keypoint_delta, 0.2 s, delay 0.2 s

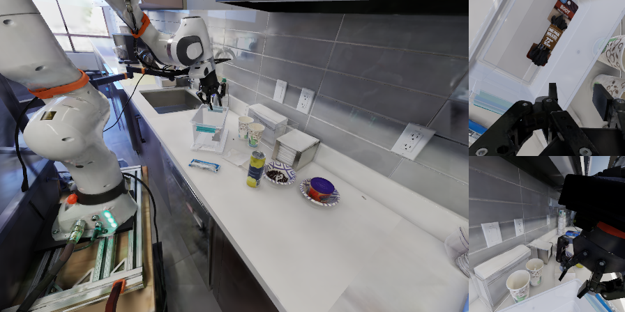R -60 309 856, 25 95 21, 85 -32 42, 43. Camera 523, 5 57 82, 100 -9 0

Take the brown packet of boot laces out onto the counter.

R492526556525496504527493459
